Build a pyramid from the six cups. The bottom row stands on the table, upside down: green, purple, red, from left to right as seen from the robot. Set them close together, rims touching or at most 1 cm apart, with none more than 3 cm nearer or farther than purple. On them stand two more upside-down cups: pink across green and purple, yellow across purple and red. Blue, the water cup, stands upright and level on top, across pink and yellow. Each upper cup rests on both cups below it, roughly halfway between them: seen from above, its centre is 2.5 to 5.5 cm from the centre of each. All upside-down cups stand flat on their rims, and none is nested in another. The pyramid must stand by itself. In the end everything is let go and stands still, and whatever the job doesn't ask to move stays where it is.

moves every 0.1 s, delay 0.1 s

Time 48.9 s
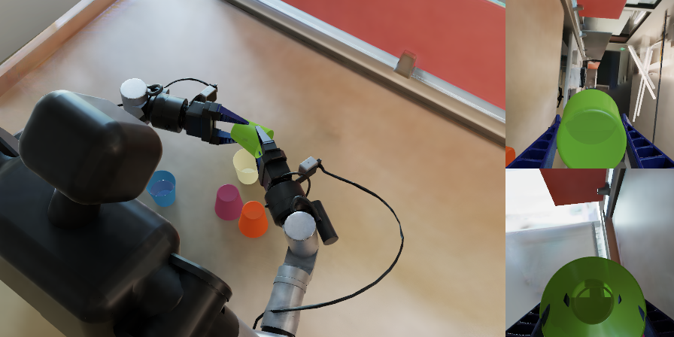C559 R503771433473506596494599492077e505762303 L498771436598504479506401509062e381756411

R504500496500500500528
R514500487500500500518 L499501501
R523500480 L498501501
R527500477 L491504500506502503500
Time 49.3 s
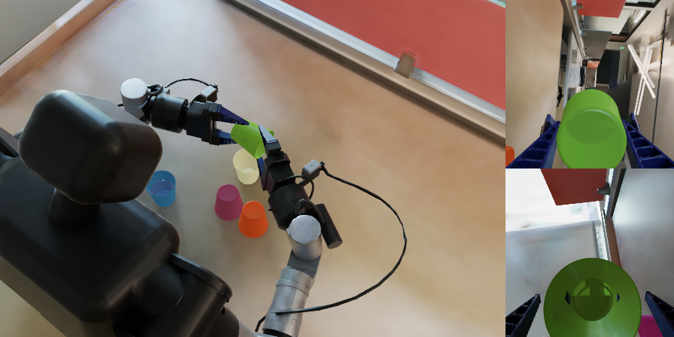C559 R506771430473506596493599492103e506761301 L498771436598504479506401509062e381756412

R525500478500499500500 L485507498511505505500
R522501480500498500500 L482508497514507507500
R520501483500498500500 L482509496516508508500
R516501486500498500500 L482507497517508508500
